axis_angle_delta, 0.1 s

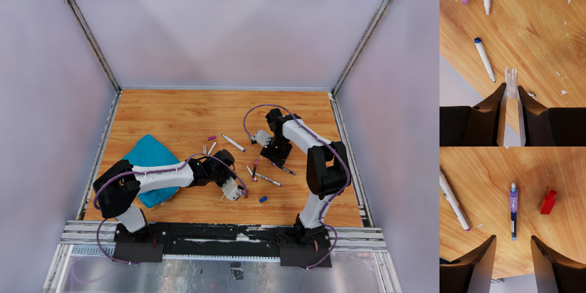R 293 -247 56, -1 0 -100, 88 -48 -1, 42. L 253 -8 79, 40 -44 -81, -51 63 -59, 13. Camera -178 -12 970, 51 3 -86, 3 -100 -1

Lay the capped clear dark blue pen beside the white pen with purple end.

right gripper: 4.2
left position: 0.8 -0.9 2.1; rotation: -0.78 -0.58 0.22 4.3; gripper: 0.0
